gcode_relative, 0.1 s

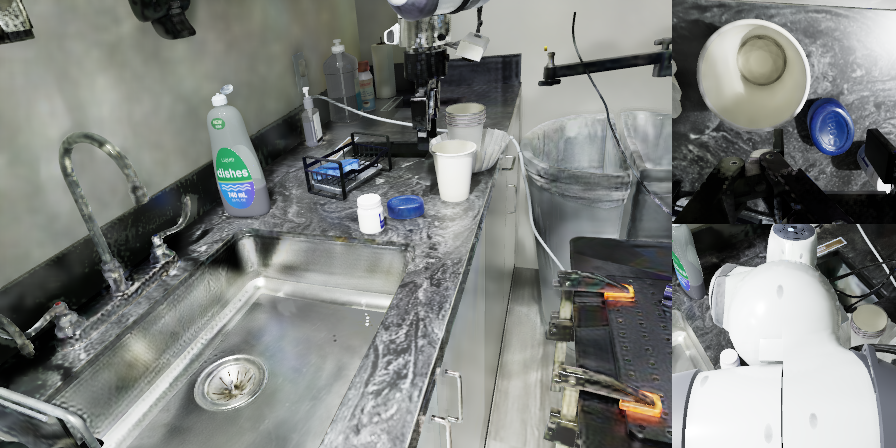R 453 -283 141, 2 2 -100, -2 100 2, 62. Camera 265 538 428, 39 -79 -47, -92 -37 -15

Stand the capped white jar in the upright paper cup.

G91 G1 X9.3 Y10.8 Z-3.5 A0.1 B0.0 C-0.2 S66.7
